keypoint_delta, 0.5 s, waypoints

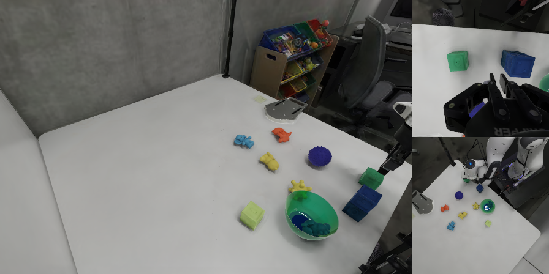R 566 478 404, -1 100 -1, -74 -2 -68, 17. Camera 641, 1 66 75, 100 -2 0

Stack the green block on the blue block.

R547549539534500536473501468
